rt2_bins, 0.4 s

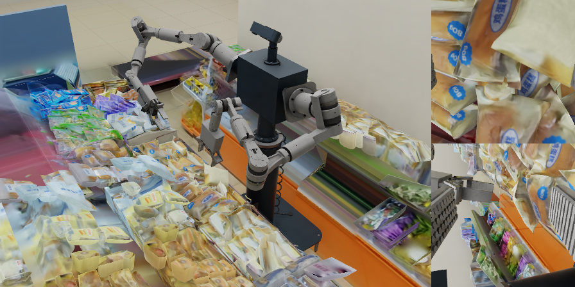R 388 -193 258, -1 94 -35, 12 -35 -93, 61. L 320 53 187, -6 -34 -94, -8 94 -33, 81. Camera 1116 1302 1274, -46 -68 -56, -83 56 0

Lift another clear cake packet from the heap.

0 128 128 128 128 128 128 54 108 150 113 130 110 68 0
